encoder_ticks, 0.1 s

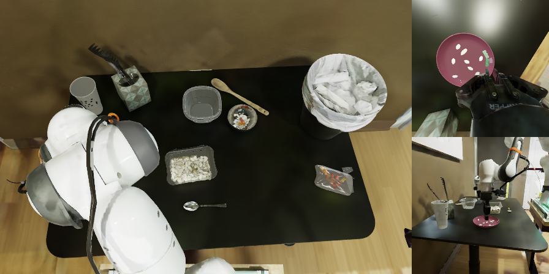R joints 31 36 6 -119 5 157 8, 458 364 69, -4 10 -99, -38 92 11, 20. Camera 33 -48 1137, 45 0 -89, 1 -100 0
2397,2462,2119,695,2106,3837,2136,20

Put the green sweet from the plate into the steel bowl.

2363,2507,2147,703,2122,3872,2105,20
